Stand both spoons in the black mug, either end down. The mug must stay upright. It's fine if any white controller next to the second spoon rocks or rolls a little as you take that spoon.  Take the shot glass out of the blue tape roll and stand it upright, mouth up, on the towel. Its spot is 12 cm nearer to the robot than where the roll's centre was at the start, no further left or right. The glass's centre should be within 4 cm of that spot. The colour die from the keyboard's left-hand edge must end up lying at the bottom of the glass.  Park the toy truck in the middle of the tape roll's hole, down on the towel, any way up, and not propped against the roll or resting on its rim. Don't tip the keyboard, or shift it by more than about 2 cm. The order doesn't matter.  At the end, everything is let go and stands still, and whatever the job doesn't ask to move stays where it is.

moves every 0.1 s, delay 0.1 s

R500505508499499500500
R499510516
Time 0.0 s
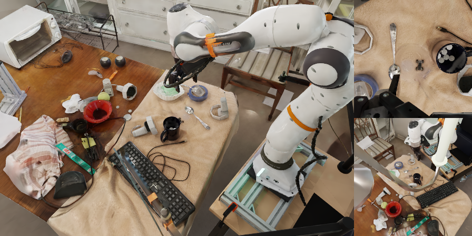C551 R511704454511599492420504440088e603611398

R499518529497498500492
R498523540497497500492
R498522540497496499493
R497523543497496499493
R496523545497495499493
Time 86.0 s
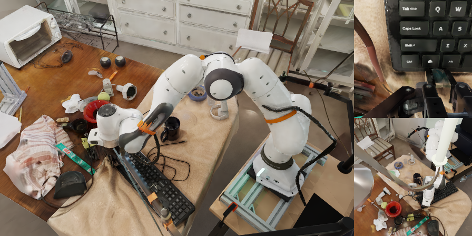C551 R428776402490599491568500427017e537653420

R501501499500500500484
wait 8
R501491500500501500490
R501483500500503499490
R503469502500505499490
R506455504500506499490
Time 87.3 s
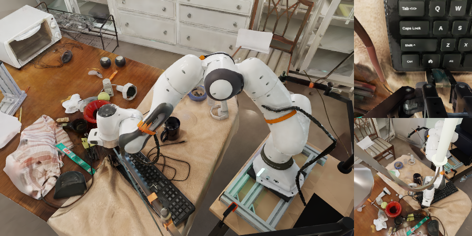C551 R428775402490599491567500425017e538651420

R514439512500508498490
R525428520500511496490
R536435528500511495490
R544445533500510495490
R548457533499509495490
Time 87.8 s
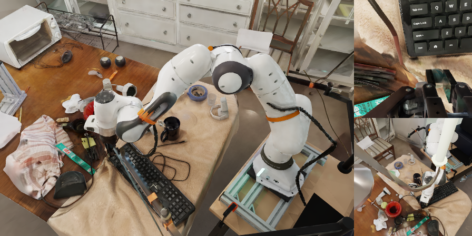C551 R429756410488599494558502419017e544643420

R543471524499507496490
R543475523498507496490
R543474523498507496490
R544471526498508496490
R538473521499506496490
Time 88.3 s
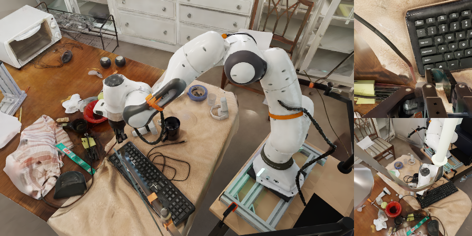C551 R439749421489599495550501413017e553634421

R540472522499506496490
R541472522499506497490
R544471525498507497490
R539475520498505497490
R542476522498505497490
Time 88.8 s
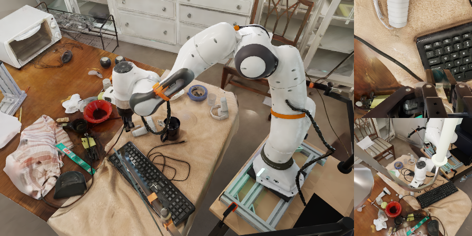C551 R448742433490599496540500409017e562628421

R544478522498505497490
R548479525498506497490
R542482520499504497490
R545485520499504497490
R547487520499504497490
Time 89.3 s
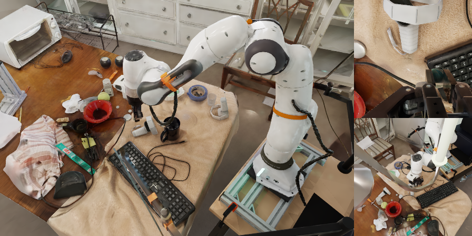C551 R458739443492600497532500405017e569623420

R551489523498505497490
R544489518498504498490
R545492518498504498490
R547495517498504499490
R550497519498505499490
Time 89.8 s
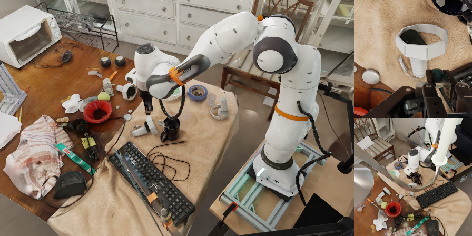C551 R471740452495600498524499403017e575620419

R542496515499504500490
R541497517499504501490
R542498517499504501490
R546500519499505501490
R539498515499504501490
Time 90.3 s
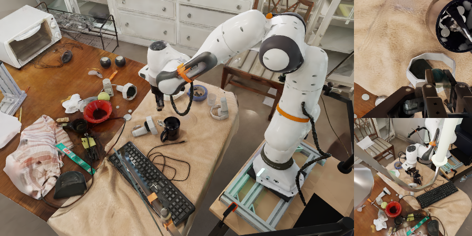C551 R483742459496600498517499401017e579618418

R540498516499504501490
R540498516499505501490
R544499519499506501490
R537498515499504502490
R538498516499504502490
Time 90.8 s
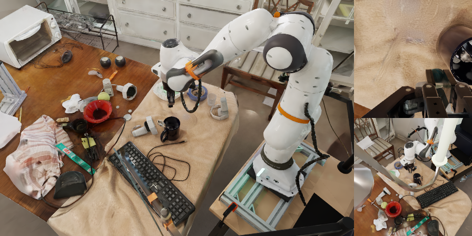C551 R497745468498600498508499400017e584616417

R539499516500504502490
R543500519500505501490
R536498514500504501490
R537498516499504501490
R539498517500504501490
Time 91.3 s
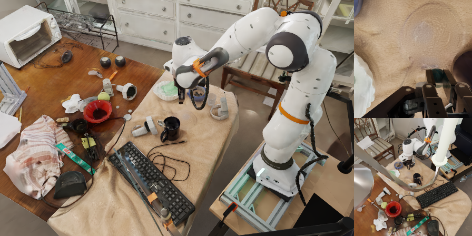C551 R508748475499600499500499400017e587616417

R543500520500505501490
R536498516500504502490
R537499516500504502490
R538499517500504501490
R542500520500505501490
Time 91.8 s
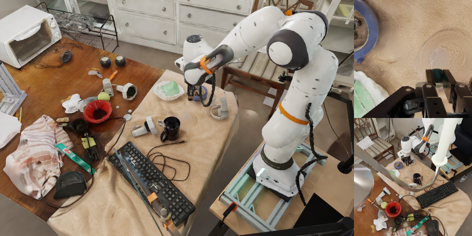C551 R520751483500600499492499400017e589615418

R535499516500504501490
R537499517500504501490
R538500518501504501490
R539501519501504501490
R534500516501503501490
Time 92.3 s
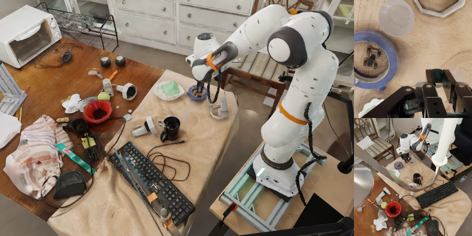C551 R533754492500600499483499402017e591615420

R531499514501502500490
R526499512500501500490
R524499511500501500490
R521499510
R519500509500500501490
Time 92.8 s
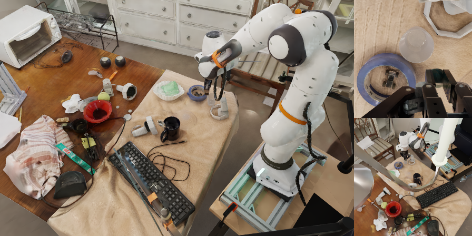C551 R541755496501600499478499402017e592615421

R515500507
R513500506501499501490
R512499505
R513499505500499500490
R514499505
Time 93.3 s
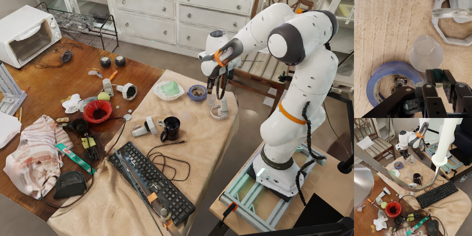C551 R544755498501600500476500403017e593616422

R513499505500499500490
R510498504
R508497502
R506497502
R505497501
